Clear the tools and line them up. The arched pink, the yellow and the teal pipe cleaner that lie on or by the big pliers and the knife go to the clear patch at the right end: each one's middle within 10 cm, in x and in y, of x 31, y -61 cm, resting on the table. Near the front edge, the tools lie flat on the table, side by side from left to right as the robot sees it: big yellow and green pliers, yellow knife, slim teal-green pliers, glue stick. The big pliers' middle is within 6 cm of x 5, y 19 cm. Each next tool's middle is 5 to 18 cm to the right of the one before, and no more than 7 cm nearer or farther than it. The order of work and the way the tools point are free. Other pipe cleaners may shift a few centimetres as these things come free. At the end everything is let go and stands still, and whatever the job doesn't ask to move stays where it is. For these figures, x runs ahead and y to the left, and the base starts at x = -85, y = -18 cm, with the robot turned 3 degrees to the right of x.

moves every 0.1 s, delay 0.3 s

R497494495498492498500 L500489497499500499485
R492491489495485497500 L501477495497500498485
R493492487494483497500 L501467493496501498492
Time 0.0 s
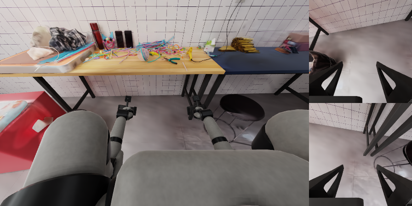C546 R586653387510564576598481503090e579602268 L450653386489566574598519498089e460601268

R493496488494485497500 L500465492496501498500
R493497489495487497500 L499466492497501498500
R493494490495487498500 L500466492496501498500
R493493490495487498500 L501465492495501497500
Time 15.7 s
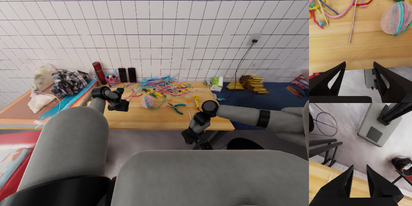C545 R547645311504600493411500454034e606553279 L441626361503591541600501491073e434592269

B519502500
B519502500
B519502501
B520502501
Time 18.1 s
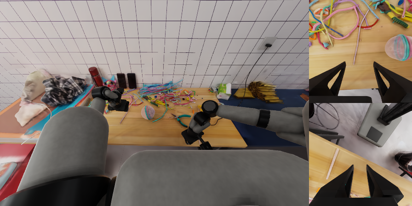C546 R554641311504600493412500453034e613549279 L448622361503591541600501491073e442588268

B520501501
B519501501
B519501501
B519502501
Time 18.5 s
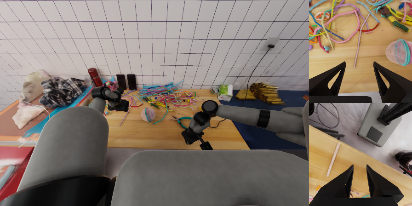C545 R551645311504600493411500454034e609553278 L445626361503591541600501491073e438592268

B519502501
B519502501
B519502501
B519502501
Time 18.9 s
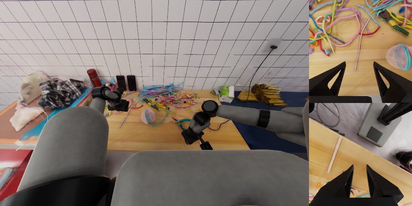C546 R550644309504600493411500454034e609552277 L444625359503591541600501491073e437591266

B519502501
B519501501
B519501501
B519501501
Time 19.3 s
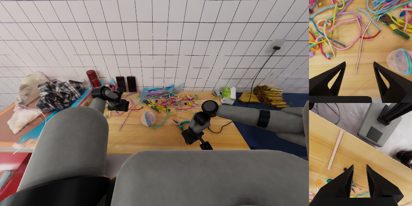C545 R552645312504600493412500453034e611553280 L446626361503591541600501491073e439592269

B519502500
B519502500
B519502501
B519502501
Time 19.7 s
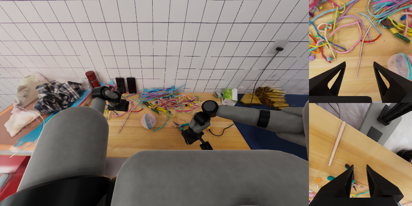C545 R550644312504600493411500454034e608552280 L444625362503591541600501491073e437591269

B520502501
B520502501
B520502501
B519501501
